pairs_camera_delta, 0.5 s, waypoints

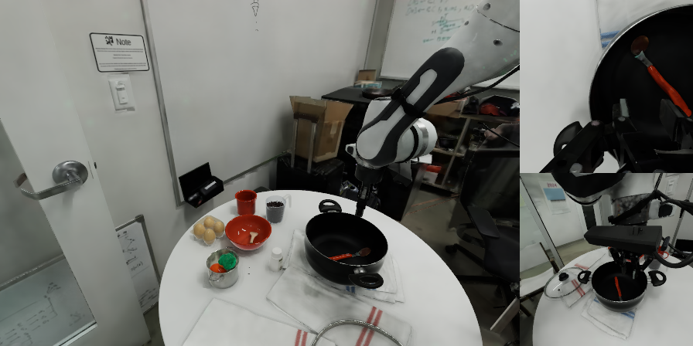R 311 114 784, 0 88 47, -44 42 -79, 36. Camera 631, 1 -89 -46

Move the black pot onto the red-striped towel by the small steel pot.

position x=+44 y=-19 z=+26 rotation rx=-1.2 ry=+21.3 rz=+11.9 grip=+4
